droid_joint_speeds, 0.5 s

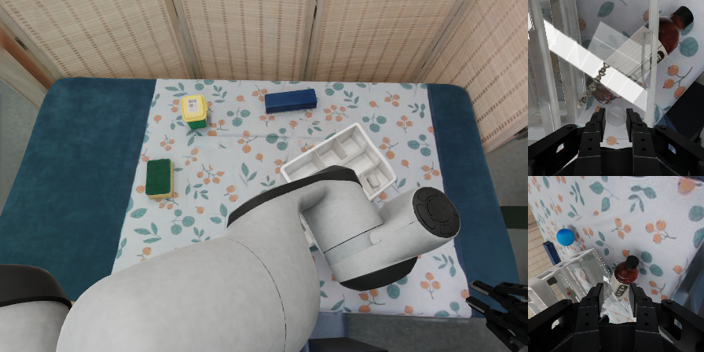R joints -34 -29 -51 -165 24 120 -57, 178 -463 172, 58 47 -66, -76 4 -64, 30. L joints -43 15 -18 -122 11 132 -51, 278 -227 139, 1 9 -100, -88 -47 -5, 24. Camera 166 -37 845, 40 -1 -91, -4 -100 -1

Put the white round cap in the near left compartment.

[0.00, 0.00, 0.00, 0.00, 0.00, 0.00, 0.00, 0.65, 0.03, -0.08, 0.03, 0.41, 0.00, -0.40, 0.07, 1.00]
